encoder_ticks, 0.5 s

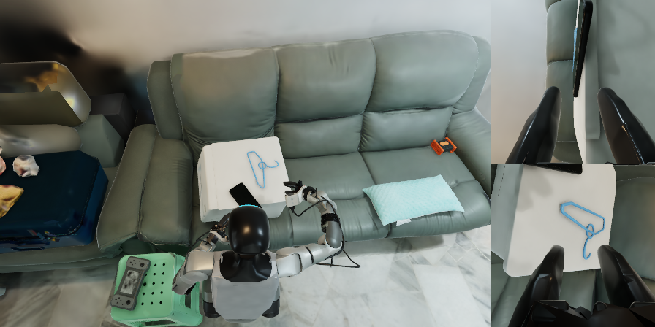R joints -48 -73 28 27 -4 -43 38, 346 -183 834, 54 64 -54, 59 17 79, 32. L joints -7 22 -23 12 80 -13 35, 248 71 751, 81 -59 -3, 0 5 -100, 36. Camera -156 -20 1904, 51 1 -86, -2 -100 -2
1503,1213,2370,2353,2000,1554,2481,32,1972,2296,1781,2184,2955,1902,2441,36

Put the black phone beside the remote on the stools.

1496,1213,2367,2360,2003,1556,2481,34,1907,2278,1747,2223,2969,1872,2430,35
